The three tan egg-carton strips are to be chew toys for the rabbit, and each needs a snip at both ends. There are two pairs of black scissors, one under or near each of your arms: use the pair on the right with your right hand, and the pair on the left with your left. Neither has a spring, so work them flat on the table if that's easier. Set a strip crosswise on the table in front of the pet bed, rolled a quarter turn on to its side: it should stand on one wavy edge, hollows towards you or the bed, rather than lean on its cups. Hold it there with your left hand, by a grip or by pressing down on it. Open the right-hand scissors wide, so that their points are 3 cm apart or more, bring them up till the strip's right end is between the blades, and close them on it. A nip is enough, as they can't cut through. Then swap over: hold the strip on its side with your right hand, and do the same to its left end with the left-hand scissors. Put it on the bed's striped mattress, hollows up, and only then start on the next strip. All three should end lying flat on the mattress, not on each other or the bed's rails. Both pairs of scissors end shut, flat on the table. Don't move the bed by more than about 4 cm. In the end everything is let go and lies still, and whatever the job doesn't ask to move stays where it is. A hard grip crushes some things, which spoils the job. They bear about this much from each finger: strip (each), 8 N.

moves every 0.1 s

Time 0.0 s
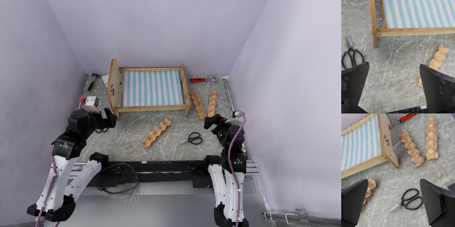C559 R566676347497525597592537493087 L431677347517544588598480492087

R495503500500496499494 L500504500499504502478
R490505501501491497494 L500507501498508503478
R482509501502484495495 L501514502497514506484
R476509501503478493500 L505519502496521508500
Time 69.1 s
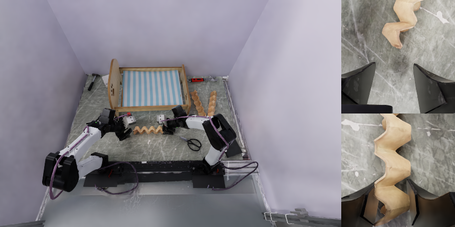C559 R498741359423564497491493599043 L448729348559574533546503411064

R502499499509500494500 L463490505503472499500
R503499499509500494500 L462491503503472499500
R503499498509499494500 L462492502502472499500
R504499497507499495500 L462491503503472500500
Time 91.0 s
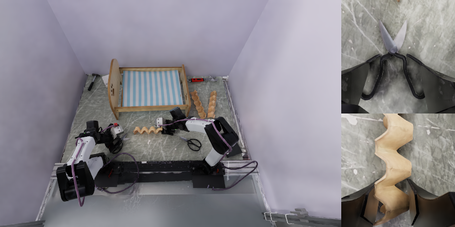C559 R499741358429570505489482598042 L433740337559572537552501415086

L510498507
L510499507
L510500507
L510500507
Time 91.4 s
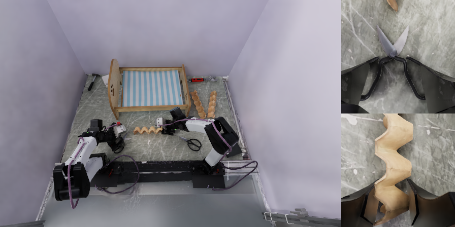C559 R499741358429570505489482598042 L436740339560572536551501414086

L509500508
L509500508
L509500509
R500500500500500499500 L509500508
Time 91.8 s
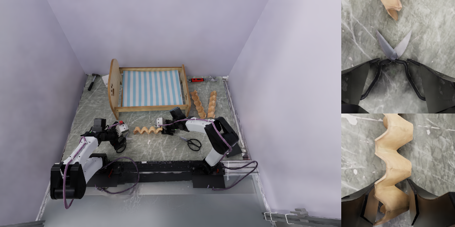C559 R499741358429570505489482598042 L440739341559572537552501414086

R500500500500500498500 L508500508
L507500507
L506500507
R502503498 L507500507
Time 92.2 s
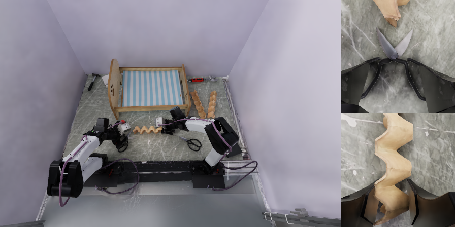C559 R499740359429570505489482598042 L442740342559572536552500415086

R502503499 L506500506
R502502500 L504500505
L502499504
L501499503
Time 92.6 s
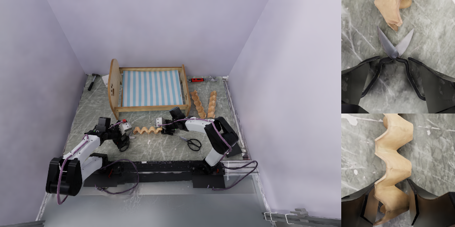C559 R499741358430571504489483598042 L443740343559572536553499415086

L501499503
L501500502
L501500502
hold
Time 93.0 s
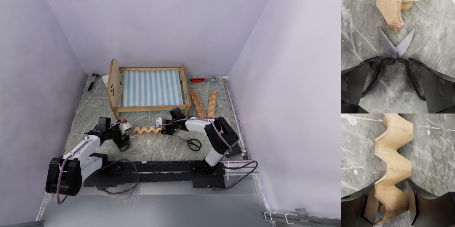C559 R499741358430571505489483598042 L443740343559572537553500415086

hold
hold
hold
L500503500
L499506500
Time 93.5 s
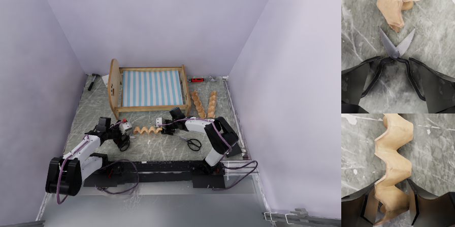C559 R499741358430571505489483598042 L443741344559572537554500416086

L500505499500500500494
L500503499500500500494
L499503497499500500488
L499503496498500500488
